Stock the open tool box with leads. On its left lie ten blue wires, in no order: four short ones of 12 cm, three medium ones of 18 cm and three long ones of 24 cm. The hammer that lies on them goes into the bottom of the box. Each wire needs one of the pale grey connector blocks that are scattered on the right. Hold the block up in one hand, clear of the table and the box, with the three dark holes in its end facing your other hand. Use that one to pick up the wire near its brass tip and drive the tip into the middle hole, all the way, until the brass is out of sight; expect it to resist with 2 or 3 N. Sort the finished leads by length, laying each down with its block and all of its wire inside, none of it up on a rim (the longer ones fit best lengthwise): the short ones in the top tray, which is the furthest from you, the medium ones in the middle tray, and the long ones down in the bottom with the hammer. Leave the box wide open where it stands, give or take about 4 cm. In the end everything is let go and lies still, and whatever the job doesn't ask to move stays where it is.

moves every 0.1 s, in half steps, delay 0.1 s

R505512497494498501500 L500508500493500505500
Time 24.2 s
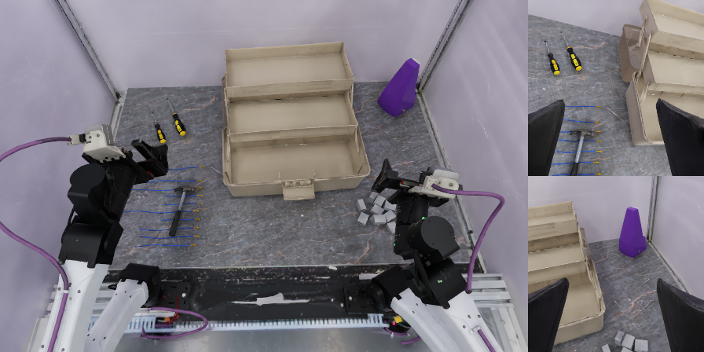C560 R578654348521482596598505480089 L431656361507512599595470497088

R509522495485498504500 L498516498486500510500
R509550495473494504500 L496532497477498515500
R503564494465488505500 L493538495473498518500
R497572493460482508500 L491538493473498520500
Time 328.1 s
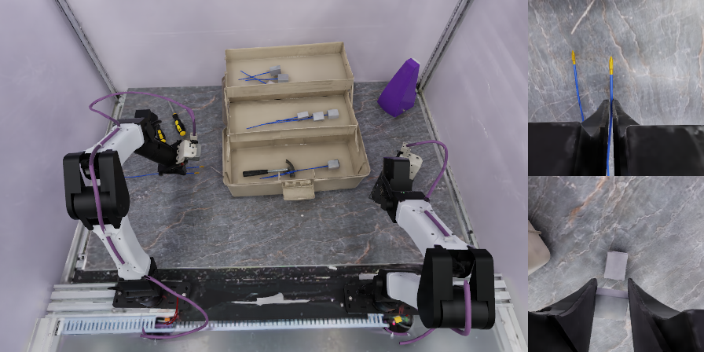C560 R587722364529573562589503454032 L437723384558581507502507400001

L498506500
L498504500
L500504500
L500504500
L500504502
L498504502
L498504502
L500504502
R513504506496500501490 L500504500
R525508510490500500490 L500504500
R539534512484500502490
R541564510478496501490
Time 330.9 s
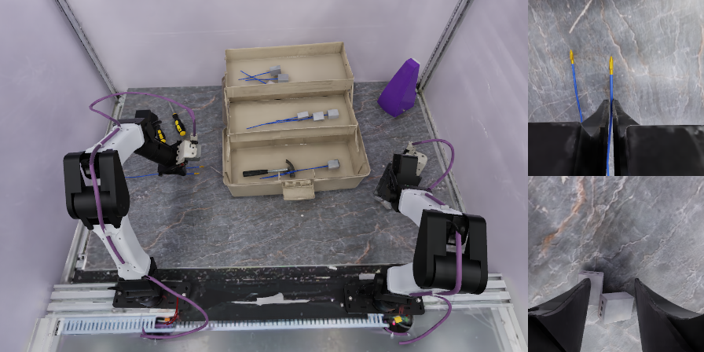C560 R595730369531574559588501452045 L437723384558581506502506400001

R493466479478506513500
R493454481473510520500
R498448490474516522494
R497452493474518524494
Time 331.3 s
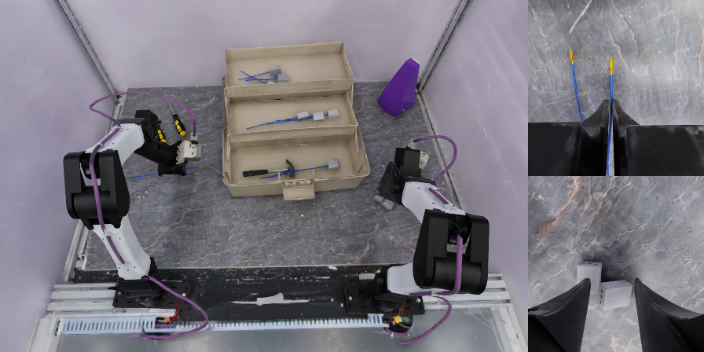C560 R594726368528581551587501451045 L437723384558581506502506400001

R494474487474516522494
R491486480477514519500
R491490482486510514500
R494486489493508509500
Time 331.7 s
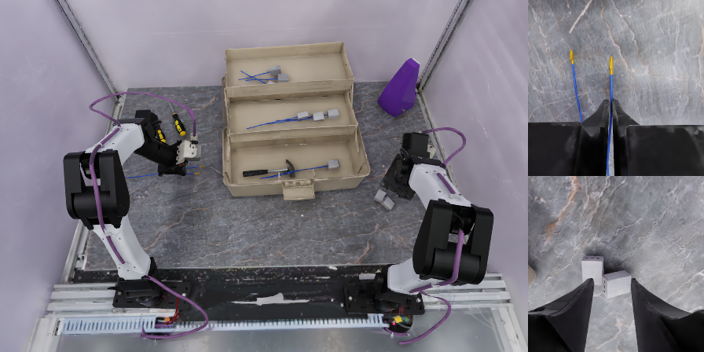C560 R595723367524588540584502446038 L437723384558581506502506400001

R496484499499506506500
R497482506502506502500
R498482510504506503500
R500480512504506503500
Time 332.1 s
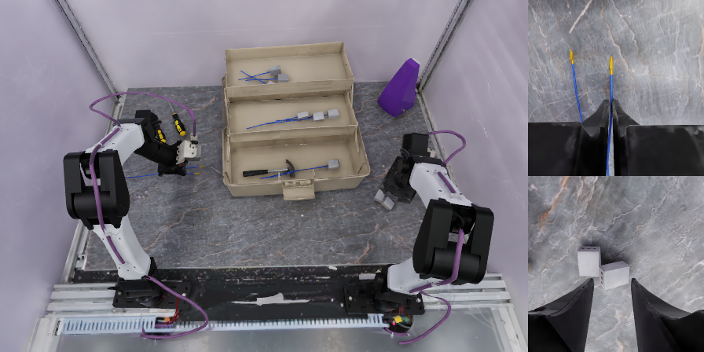C560 R594723365522590537583502445038 L437723384558581506502506400001

R500482510
R501490506
hold
hold
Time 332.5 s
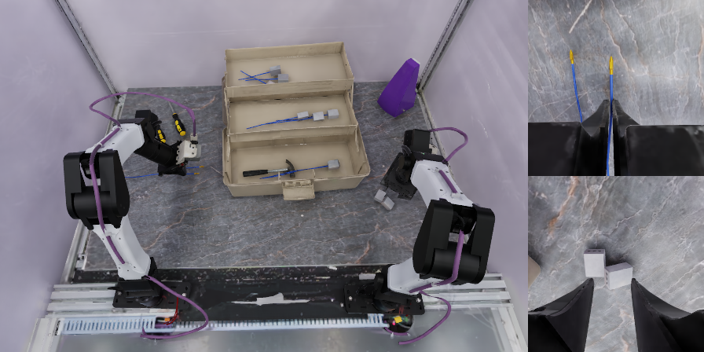C560 R594721366522590538582504443038 L437723384558581506502506400001

hold
hold
hold
R500498500500484500500
R500494500500470502500
